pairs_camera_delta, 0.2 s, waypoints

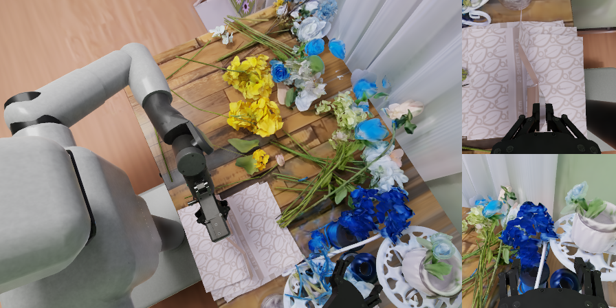R 290 264 644, 72 -53 45, 66 71 -23, 72. L -35 191 791, 22 73 65, -93 36 -10, 8. Camera 964, 0 -27 -96

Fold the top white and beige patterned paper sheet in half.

L: position x=-7 y=+4 z=+2 rotation rx=+0.0 ry=-0.4 rz=-0.3 grip=-8
